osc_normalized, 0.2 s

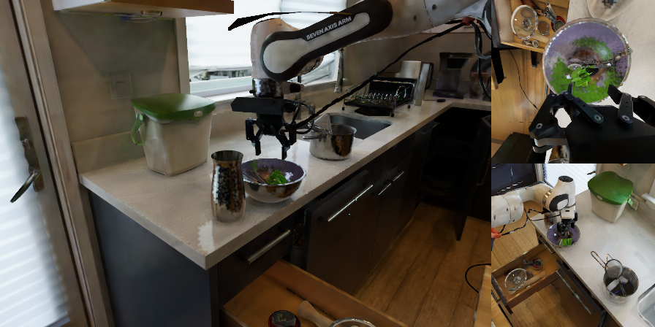R 674 9 110, -3 -6 -100, 98 20 -5, 78. Camera 185 669 403, 62 -70 -36, -75 -66 0

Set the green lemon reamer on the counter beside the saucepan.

[-0.025, -0.038, -0.156, 0.000, 0.000, 0.000, -0.77]
